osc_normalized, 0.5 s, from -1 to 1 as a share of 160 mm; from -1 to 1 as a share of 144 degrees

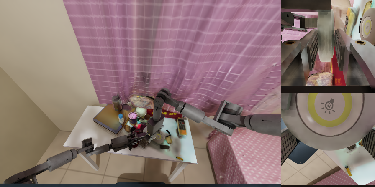R 400 -83 127, -1 -1 -100, 67 -74 0, 79. L 405 -18 130, 33 -95 0, -1 0 -100, 20. Base. Camera 58 0 825, 73 0 -68, 0 -100 0

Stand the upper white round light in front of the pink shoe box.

[0.005, 0.004, -0.004, -0.002, 0.002, 0.001, -0.69, 0.000, 0.000, 0.000, 0.000, 0.000, 0.000, 1.00, 0.000, 0.000, 0.000]
